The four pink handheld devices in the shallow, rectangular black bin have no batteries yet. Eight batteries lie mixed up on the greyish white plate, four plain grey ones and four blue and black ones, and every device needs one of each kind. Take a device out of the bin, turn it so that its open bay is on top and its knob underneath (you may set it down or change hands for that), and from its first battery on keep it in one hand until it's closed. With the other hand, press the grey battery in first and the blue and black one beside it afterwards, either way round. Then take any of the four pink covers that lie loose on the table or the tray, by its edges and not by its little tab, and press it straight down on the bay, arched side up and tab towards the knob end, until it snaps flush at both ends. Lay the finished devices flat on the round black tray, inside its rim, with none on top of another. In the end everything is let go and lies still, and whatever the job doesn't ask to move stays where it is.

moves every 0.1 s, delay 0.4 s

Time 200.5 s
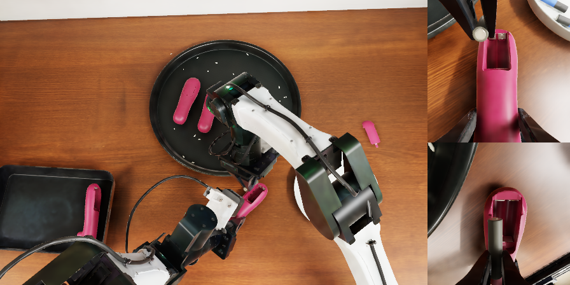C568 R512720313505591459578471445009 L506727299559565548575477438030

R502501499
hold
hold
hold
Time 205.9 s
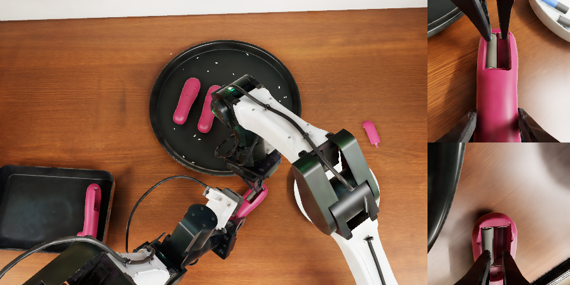C568 R516723313511590458576465446010 L506727299559565547576475439030

R499505497497500500500
R498509494495500500500
R498510495495500500500
R498511496496500500500
R498511497496500500500
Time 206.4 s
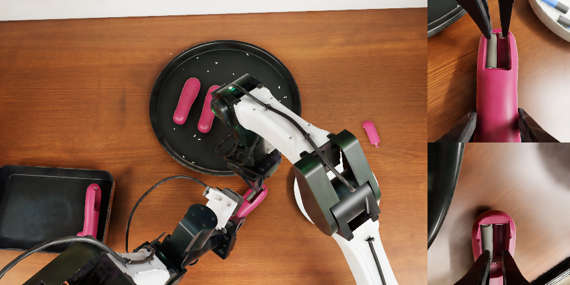C568 R516723313511590457576465446010 L506727299559565547576475439030

R498511497496500500500
R497511497496500500500
R497511497496501500500
R497511497497501500500
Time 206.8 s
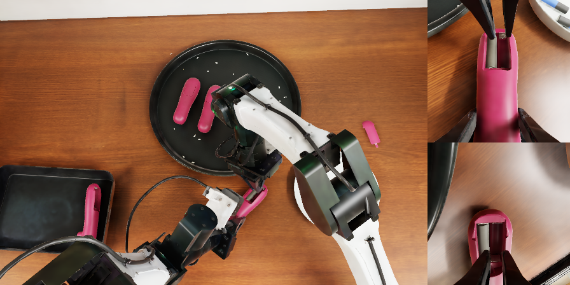C568 R516723313511590457577465446010 L506727299559565547576475439030

R498511498497501500500
R498508499
R498505500
R498504500
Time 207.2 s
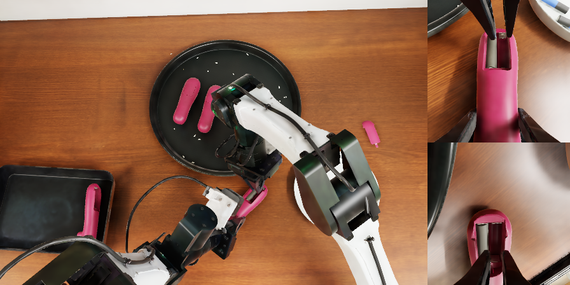C568 R516723312511589456577464447010 L506727299559565547576475439030

R498504500
R498504500
R498500504502500501500
R497497507505500501500
